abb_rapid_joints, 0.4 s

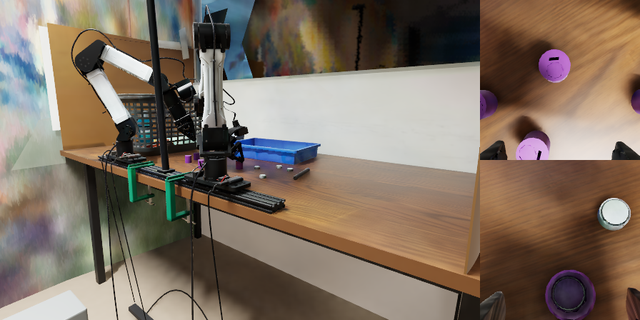R joints 52 90 35 -18 38 65, 249 -104 42, 63 -20 -75, -32 -95 -1, 62. L joints -38 63 36 -36 0 -2, 205 96 108, 37 -27 -89, -59 -81 0, 52. Camera -519 -792 242, 74 64 -20, 66 -75 0
T_ROB_R: MoveAbsJ [51.5,90.2,34.9,-17.8,38.0,65.4], vmax, fine, tool0;
T_ROB_R: g_MoveTo 61.6;
T_ROB_L: MoveAbsJ [-37.8,63.0,36.2,-35.9,-0.4,-2.4], vmax, fine, tool0;
T_ROB_L: g_MoveTo 52.2;

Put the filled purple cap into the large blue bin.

T_ROB_R: MoveAbsJ [50.0,93.4,35.1,-16.1,36.6,64.6], vmax, fine, tool0;
T_ROB_R: g_MoveTo 62.2;
T_ROB_L: g_MoveTo 52.5;
